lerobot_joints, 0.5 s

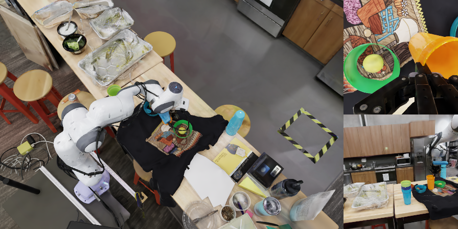R joints -9 3 -6 -120 7 124 -3, 539 -129 163, 1 10 -99, 28 95 10, 3. Camera 19 -553 1449, 36 29 -89, 64 -77 1
{"j1.pos": -9.2, "j2.pos": 3.4, "j3.pos": -6.4, "j4.pos": -120.0, "j5.pos": 6.6, "j6.pos": 123.6, "j7.pos": -3.2, "grip.pos": 4}

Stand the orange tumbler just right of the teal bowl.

{"j1.pos": -9.2, "j2.pos": 3.1, "j3.pos": -6.3, "j4.pos": -122.0, "j5.pos": 8.4, "j6.pos": 126.2, "j7.pos": -4.2, "grip.pos": 0}
